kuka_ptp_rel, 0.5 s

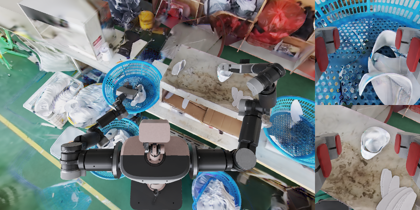R joints 6 69 -122 91 48 -125 -144, 545 -462 197, 67 0 -74, 0 -100 0, 106. L joints -118 -97 138 -54 24 39 -49, 737 199 -280, 77 -17 -61, -28 -95 -10, 106. Camera -165 -9 1028, 47 0 -88, 0 -100 0

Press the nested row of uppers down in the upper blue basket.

R: GRIP(105.5)
L: PTP_REL {A1 -0.31, A2 -3.17, A3 -3.19, A4 10.77, A5 9.80, A6 -7.43, A7 -7.45}
L: GRIP(105.7)
